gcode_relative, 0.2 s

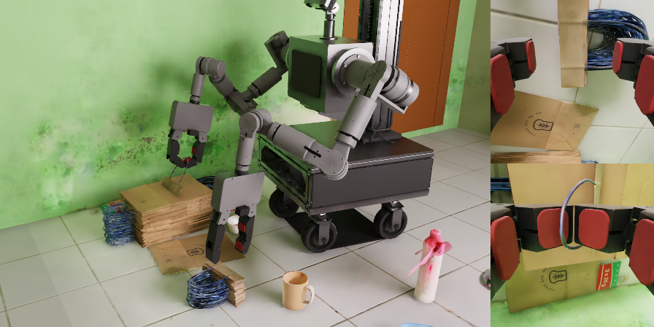R 526 -263 249, 24 5 -97, 94 23 25, 1. L 504 306 155, 15 -4 -99, 93 35 13, 106. Camera 933 1683 994, -32 -89 -34, -94 34 0

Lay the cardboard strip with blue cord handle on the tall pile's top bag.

T1 G91 G1 X-12.6 Y-2.1 Z-16.5 A-0.4 B1.9 C0.0 S0.0
